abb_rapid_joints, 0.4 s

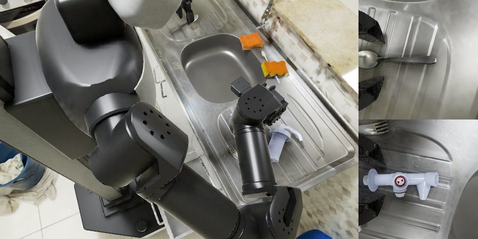R joints -50 -45 72 -120 34 56 83, 422 -162 30, 15 4 -99, 96 21 15, 52. L joints -48 68 -47 -71 -64 -68 -42, 445 497 23, 17 5 -98, -27 96 0, 59. Camera 23 -383 819, 19 43 -89, 91 -40 0
T_ROB_R: MoveAbsJ [-50.0,-45.4,71.7,-119.8,34.1,56.0,82.9], vmax, fine, tool0;
T_ROB_R: g_MoveTo 51.8;
T_ROB_L: MoveAbsJ [-48.3,67.6,-46.5,-70.9,-63.7,-67.5,-42.5], vmax, fine, tool0;
T_ROB_L: g_MoveTo 59.4;

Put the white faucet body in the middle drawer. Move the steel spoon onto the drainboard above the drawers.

T_ROB_R: MoveAbsJ [-50.1,-44.8,72.5,-118.0,33.2,54.9,81.9], vmax, fine, tool0;
T_ROB_R: g_MoveTo 0.0;
T_ROB_L: MoveAbsJ [-47.5,67.1,-46.8,-70.6,-64.6,-66.2,-41.6], vmax, fine, tool0;
T_ROB_L: g_MoveTo 8.9;
